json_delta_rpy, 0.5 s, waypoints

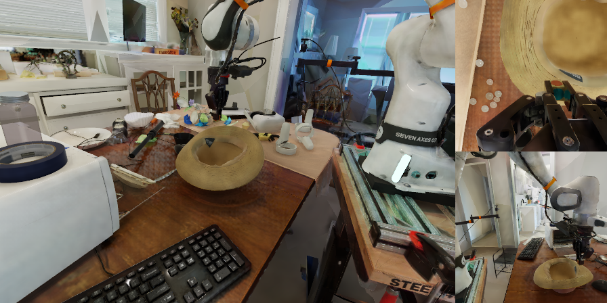R 546 -102 185, -3 1 -100, 15 99 0, 19. Camera 285 666 414, 24 -88 -42, -95 -30 7

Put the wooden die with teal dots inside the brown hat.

{"arm": {"position": {"x": -13.4, "y": 77.1, "z": 13.8}, "rotation": {"roll": -0.3, "pitch": -2.5, "yaw": -9.1}, "grip": 0.00}}
